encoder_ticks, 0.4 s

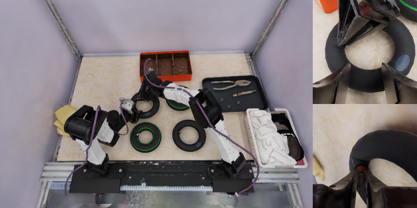R joints 44 136 105 -15 -10 57, 392 154 52, 35 61 -71, -3 -75 -66, 12. L joints -19 101 9 80 14 4, 320 157 54, 82 -53 -22, -55 -84 -1, 50. Camera -160 10 979, 48 4 -88, 1 -100 -4
2549,3594,3241,1878,1929,2692,12,1828,3203,2155,2957,2208,2095,50

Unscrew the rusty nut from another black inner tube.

2564,3597,3273,1847,1950,2484,0,1828,3213,2148,2898,2206,2091,50
